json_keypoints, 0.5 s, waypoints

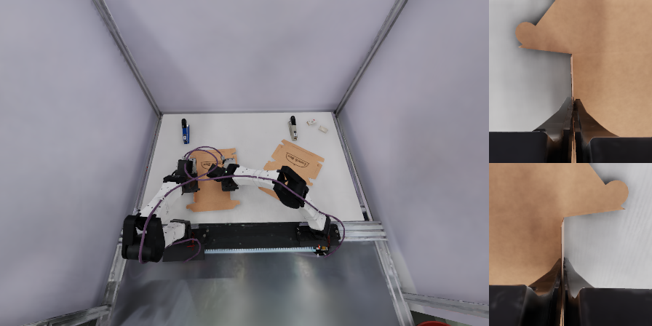R 233 103 19, 39 4 -92, 5 -100 -2, 1. L 227 279 40, 43 -1 -90, 5 -100 3, 2. Camera -140 39 951, 49 -1 -87, -3 -100 0
{"right": {"points": [186.2, 98.1, 129.3, 232.9, 114.1, 19.4, 234.1, 92.7, 18.8]}, "left": {"points": [175.6, 280.2, 148.8, 227.7, 268.3, 40.8, 226.6, 290.0, 40.1]}}

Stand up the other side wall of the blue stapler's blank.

{"right": {"points": [181.2, 96.6, 144.1, 233.8, 119.9, 36.6, 234.4, 76.2, 36.2]}, "left": {"points": [175.5, 279.5, 151.2, 227.4, 256.3, 43.3, 226.7, 300.4, 42.5]}}
